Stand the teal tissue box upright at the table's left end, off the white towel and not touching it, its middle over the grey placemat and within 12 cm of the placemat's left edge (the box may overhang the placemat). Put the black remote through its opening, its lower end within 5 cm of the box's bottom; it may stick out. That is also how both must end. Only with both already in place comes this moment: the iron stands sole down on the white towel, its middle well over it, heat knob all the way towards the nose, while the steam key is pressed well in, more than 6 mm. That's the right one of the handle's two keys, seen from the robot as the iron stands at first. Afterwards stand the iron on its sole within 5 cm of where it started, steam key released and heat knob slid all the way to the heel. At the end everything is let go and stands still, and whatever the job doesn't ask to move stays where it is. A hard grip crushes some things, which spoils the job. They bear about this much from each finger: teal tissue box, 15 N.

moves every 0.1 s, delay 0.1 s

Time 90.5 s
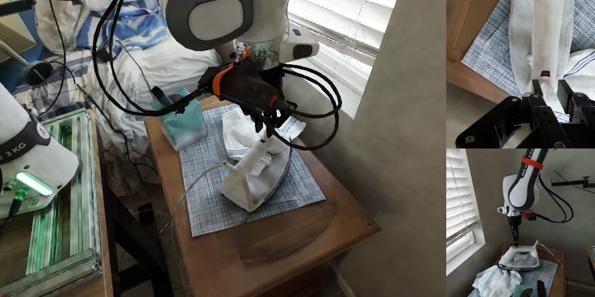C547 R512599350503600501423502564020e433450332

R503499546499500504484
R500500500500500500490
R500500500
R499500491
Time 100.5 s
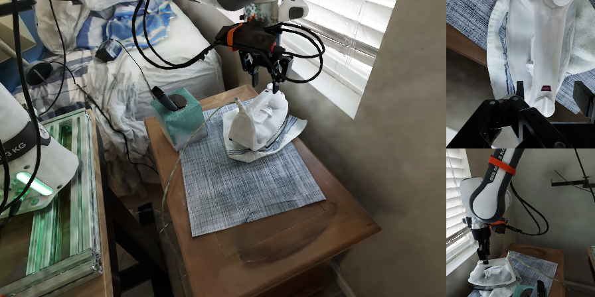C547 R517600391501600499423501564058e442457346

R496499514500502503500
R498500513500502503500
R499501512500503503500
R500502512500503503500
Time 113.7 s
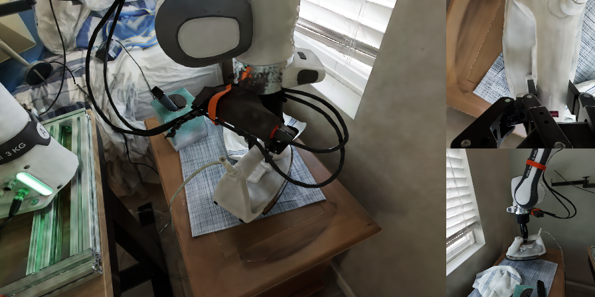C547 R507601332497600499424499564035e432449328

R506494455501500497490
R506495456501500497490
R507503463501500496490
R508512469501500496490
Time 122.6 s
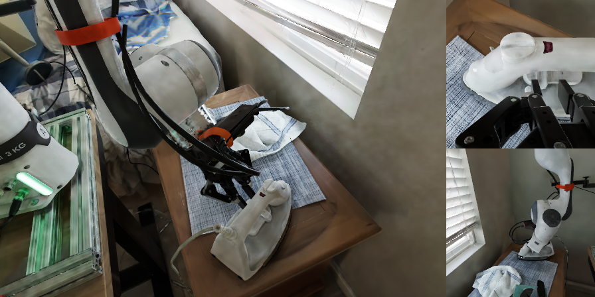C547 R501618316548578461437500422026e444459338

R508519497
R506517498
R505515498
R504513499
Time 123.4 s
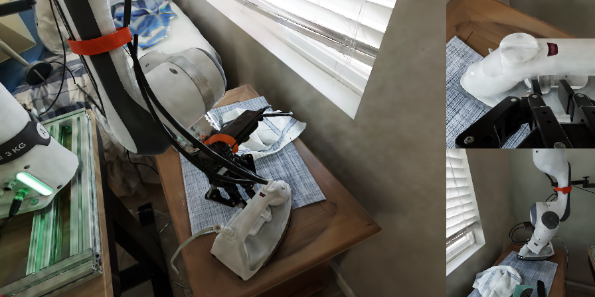C547 R503621316548578461437500422026e447461338

R502508500
R501505500
hold
hold
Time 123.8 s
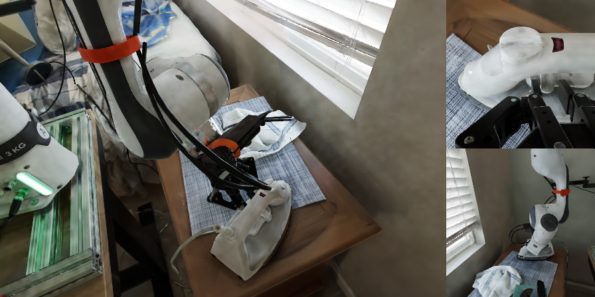C547 R503624316548579460436500423026e449463339

R500497500
R500497500
R499497500
R499497500
R499497500
R499497500
R499497500
R499497500
R499497500
R499497500
R499498499
R498499499
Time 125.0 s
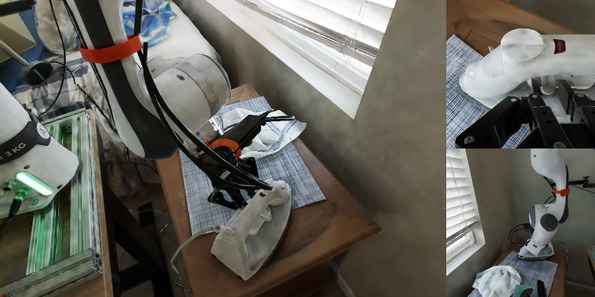C547 R504623316548578461436500423026e449463339

R498499499
hold
hold
hold
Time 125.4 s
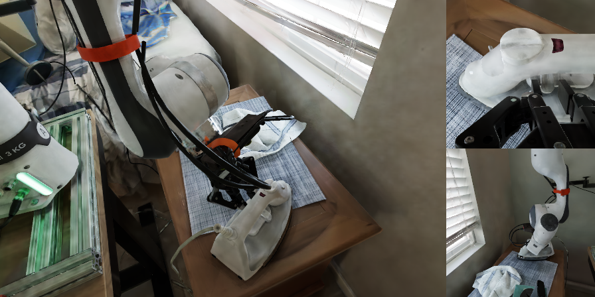C547 R503623316548578461436500423026e448463339

hold
R500501499500500500474
R500502500501500500474
R496504495501500500477
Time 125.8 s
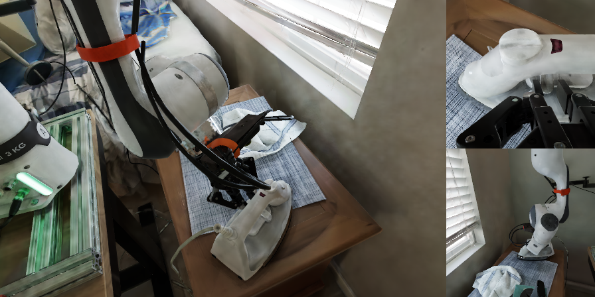C547 R503623315548578461436500423019e448463338

R493504491501500500485
R489504486500500500485
R486504483500501501485
R485505482
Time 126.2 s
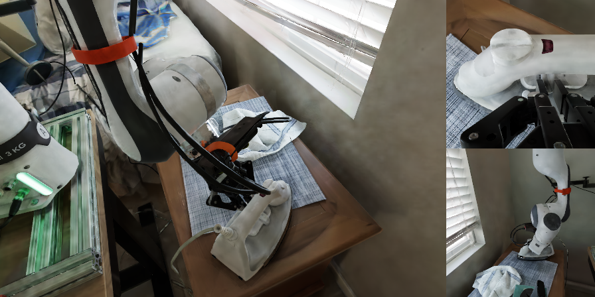C547 R502623314548579462437500422015e448463337

R485505481
R484505481
R484506481
R488506486
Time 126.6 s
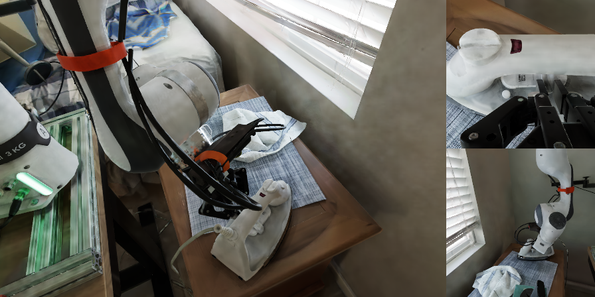C547 R498623309548579462437500422015e448462335

R492507490
R493506492e503503496
R493507492
R498509498500502500514
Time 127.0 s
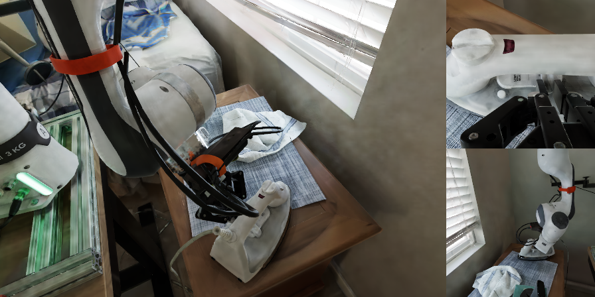C547 R497623308548579462438500422015e447462334

R502510504500502500511
R496499510500502500511
R489487515
R483474519
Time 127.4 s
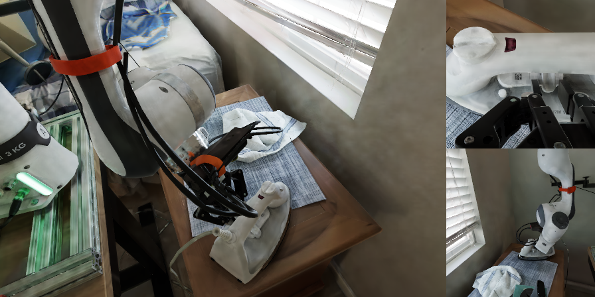C547 R497623308548579462438500422026e447461334

R479462522
R477455523
R475452522
R481463515
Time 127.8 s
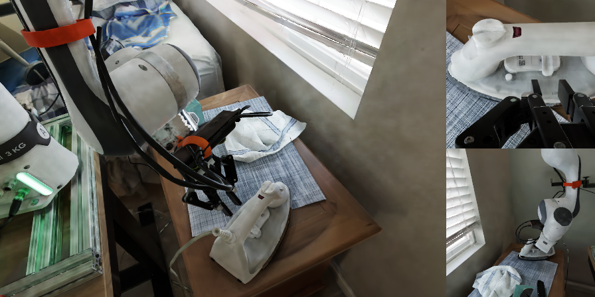C547 R492616314548579462437501423026e440455336

R487477509
R493490504
R496500502
R500500500500500500500
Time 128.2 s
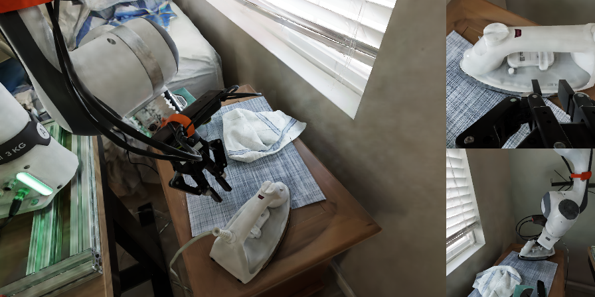C547 R488608316549578462437502422026e431449336

R500500500
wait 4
R502499500
R502499501
R502499502
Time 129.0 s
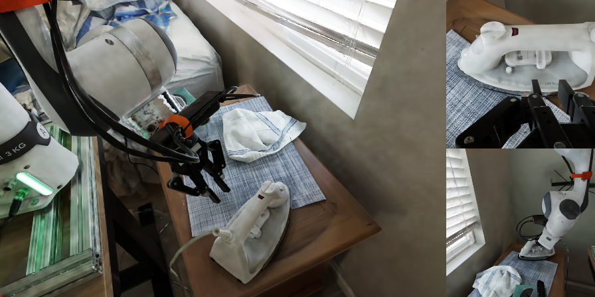C547 R487608316549578462437501422026e431448336

R502500502
R501500502
hold
hold
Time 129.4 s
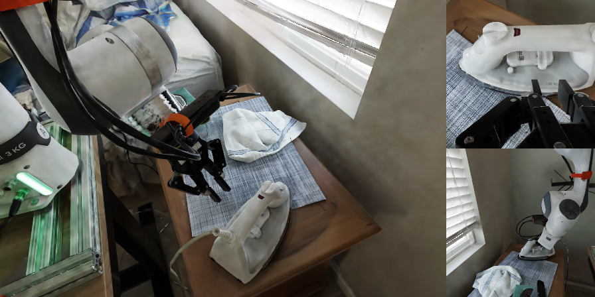C547 R488608316549578462437501422026e431448336

hold
hold
hold
hold
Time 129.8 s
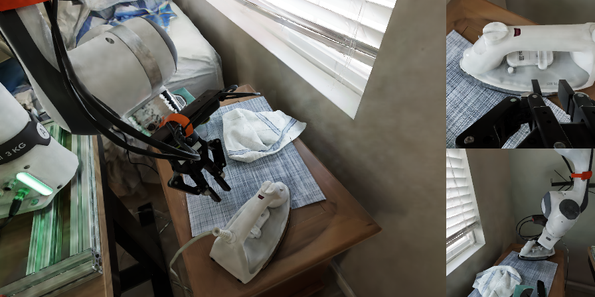C547 R488608316549578462437502422026e431448336

hold
hold
hold
hold
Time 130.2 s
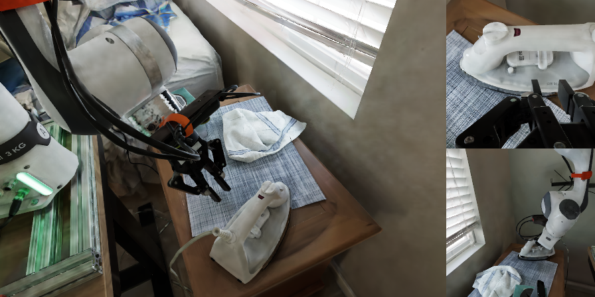C547 R488608316549578462437502422026e431448336

hold
hold
hold
hold
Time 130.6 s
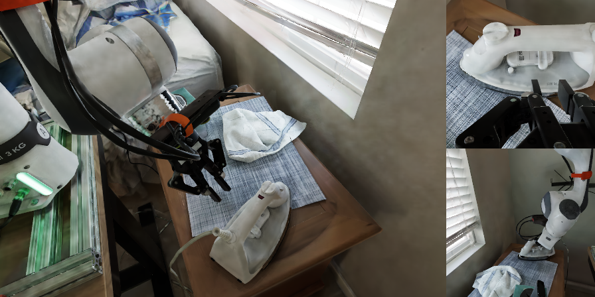C547 R488608316549578462437502422026e431448336

done
